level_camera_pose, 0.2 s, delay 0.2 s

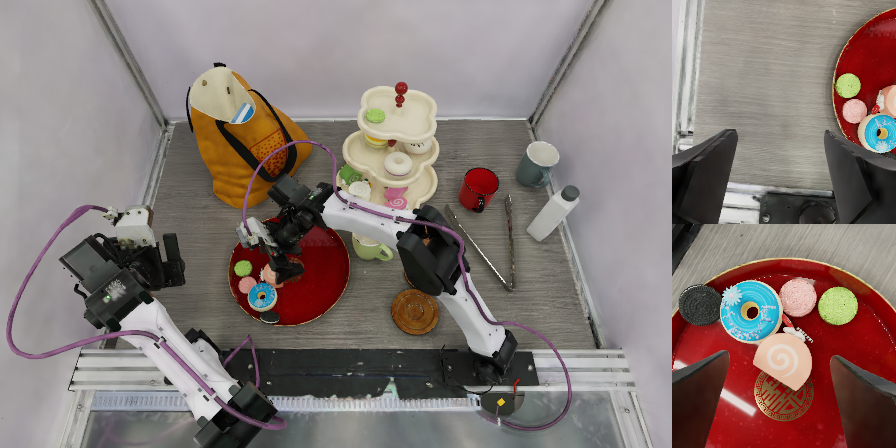R -168 872 394, -67 62 -40, -50 1 87, 83. L -364 747 341, -6 64 76, 100 0 8, 71. Camera 961, -2 87 50, 100 2 0
R458718349433562460450501587083 L409687335494564576600500508071

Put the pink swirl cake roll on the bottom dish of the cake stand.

R458724349432562461450501587083 L409687335494564576600500508072
